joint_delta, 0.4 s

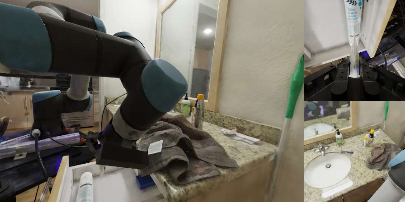R joints -283 -52 76 -71 -96 25, 534 -8 33, -69 5 -73, -44 -82 36, 15. Camera 831 -197 234, -59 80 -13, 80 60 5

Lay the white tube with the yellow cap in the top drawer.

R500523520459500500486
